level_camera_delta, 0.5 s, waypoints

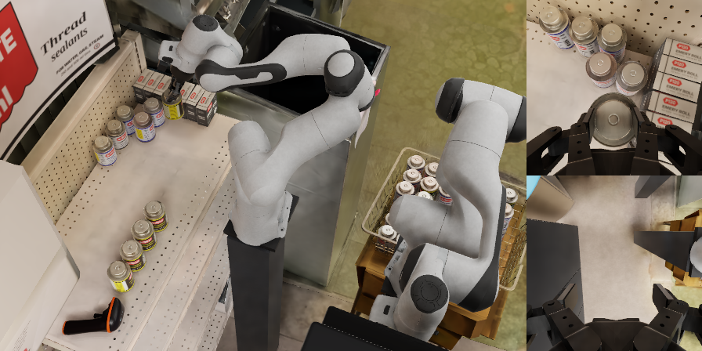R 306 1452 503, 0 100 2, 39 -1 92, 85. L -290 1565 1372, -40 92 3, 7 0 100, 40. Camera 1762, 0 83 56, 100 0 0

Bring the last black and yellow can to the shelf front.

R500500500500500500501 L557557465500480500485
